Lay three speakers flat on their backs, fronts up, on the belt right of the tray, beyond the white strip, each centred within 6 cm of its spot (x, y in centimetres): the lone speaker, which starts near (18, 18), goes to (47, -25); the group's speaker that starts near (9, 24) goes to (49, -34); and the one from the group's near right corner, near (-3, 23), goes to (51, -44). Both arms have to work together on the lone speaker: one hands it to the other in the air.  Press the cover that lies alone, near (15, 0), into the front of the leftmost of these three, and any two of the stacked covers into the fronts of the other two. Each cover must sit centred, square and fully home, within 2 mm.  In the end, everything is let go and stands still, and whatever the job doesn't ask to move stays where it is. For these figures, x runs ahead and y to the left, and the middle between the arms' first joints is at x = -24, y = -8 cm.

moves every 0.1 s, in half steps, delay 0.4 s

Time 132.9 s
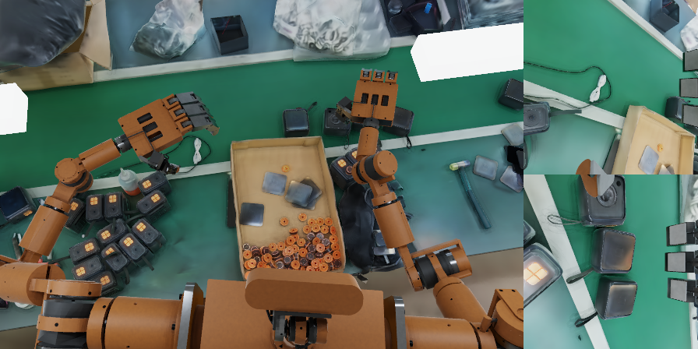C567 R576804434497600494411494454089e603783301 L442786386490599498519504598115e355766288

R426460510517462496500e501494509
R423466498515460494500e502494506
R418474487513458494500e503494508
R420488476509456491500e504494509
R419498464504454492500e500494507
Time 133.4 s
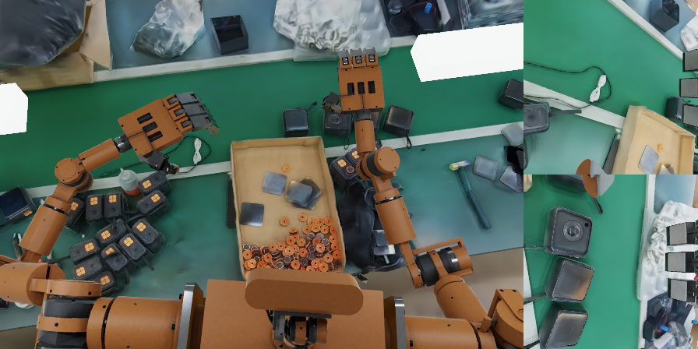C567 R560792441498599511428506431089e603782303 L442786386490599498519504598115e355766288

R426512454502454489500e500494507
R433520442499454488500e502494506
R440532432495454486500e502494506
R451540427491456484500e503494508
R462548422489458484500e503494508
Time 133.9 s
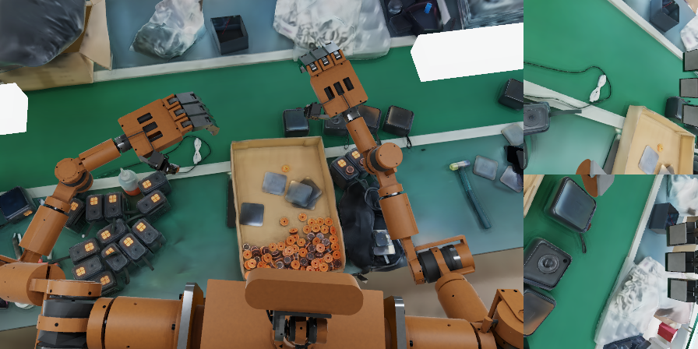C567 R539788435497598518462516409089e604781305 L442786386490599498519504598115e355766288

R474552418486460483500e502494506
R486554414483460483500e502494506
R499554415483464483500e502494506
R507552417483468483500e502496503
R516550418480470482500e502496506
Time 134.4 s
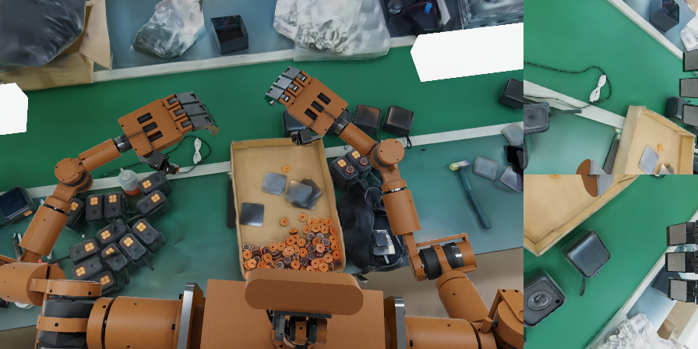C567 R525798416503599510504510401089e604779307 L442786386490599498519504598115e355766288

R520544425481474484500e502496506
R524538434484476484500e501496504
R526532440485480486500e501496504
R525524448486484488500e502498503
R521520461489488491500e501496504
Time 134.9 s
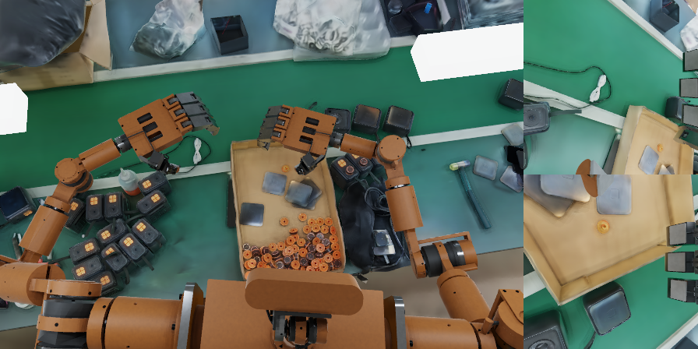C567 R526811394517598496534490407089e605778308 L442786386490599498519504598115e355766288

R515514472493490493500e500498503
R508508484495494496500e500498503
R504502495e500500500
hold
hold
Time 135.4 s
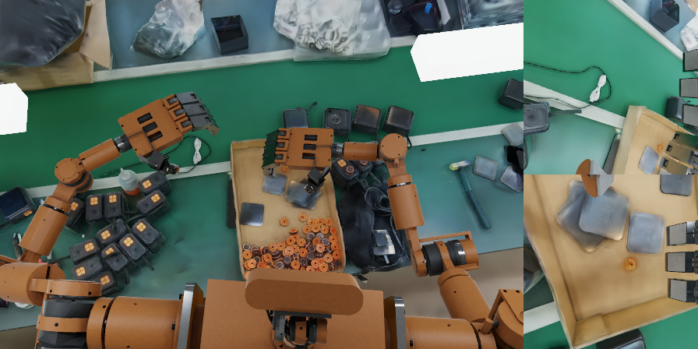C567 R532818380529595488546475415089e605777309 L442786386490599498519504598115e355766288

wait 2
L505500497500504500500e504504502
L518502485500508500500e512512504
L537506466500516500500e523524501
L552510449500522500500e534536503
L560516436498528501500e547544504
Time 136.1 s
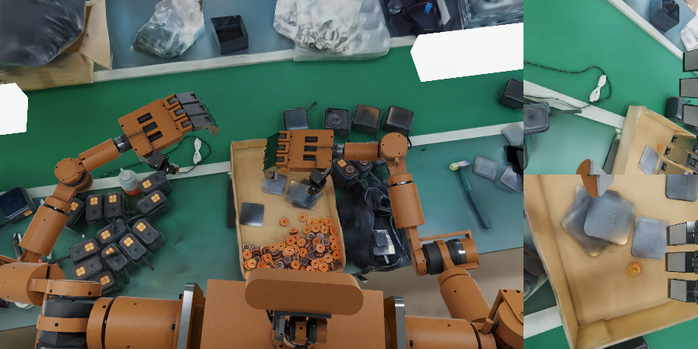C567 R533819379530594487547473416089e605777309 L442786385490599498520504598115e355767288

L563524426498532504500e558548506
L561528420497534507500e567552504
L555534415495534511500e576552503
L548540412492532513500e582550501
L539542416490530514500e586546501
